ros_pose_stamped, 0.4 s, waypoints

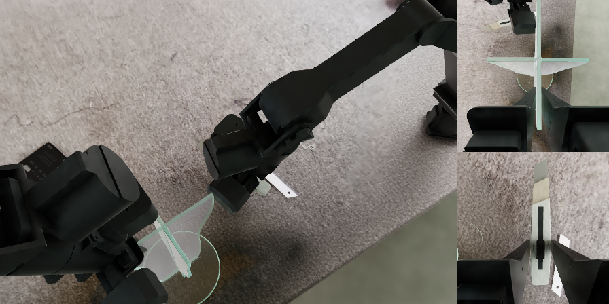R 95 -22 36, 29 9 -95, 37 -93 3, 24. L 3 198 188, 5 -42 -91, -99 -12 0, 3. Camera -185 172 664, 46 -26 -85, -49 -87 0
right_pose: {position: {x: 0.0953, y: -0.0221, z: 0.0364}, orientation: {x: -0.970, y: -0.186, z: -0.155, w: 0.016}}
right_gripper: {position: 0.0240}
left_pose: {position: {x: 0.0025, y: 0.1979, z: 0.1884}, orientation: {x: 0.730, y: -0.648, z: 0.161, w: 0.142}}
left_gripper: {position: 0.0033}

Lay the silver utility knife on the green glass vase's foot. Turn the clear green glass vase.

right_pose: {position: {x: 0.0697, y: -0.0279, z: 0.0363}, orientation: {x: -0.957, y: -0.244, z: -0.154, w: 0.028}}
right_gripper: {position: 0.0000}
left_pose: {position: {x: -0.0016, y: 0.1973, z: 0.1885}, orientation: {x: 0.765, y: -0.606, z: 0.171, w: 0.134}}
left_gripper: {position: 0.0000}
